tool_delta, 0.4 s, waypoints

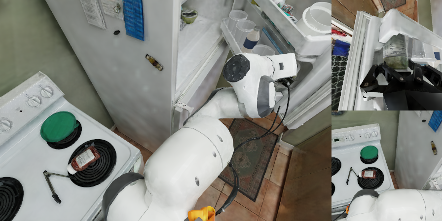R 440 457 466, 77 46 43, -52 6 85, 72. Camera 878, 0 84 55, 100 0 0

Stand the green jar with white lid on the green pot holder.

R478509481486482484460
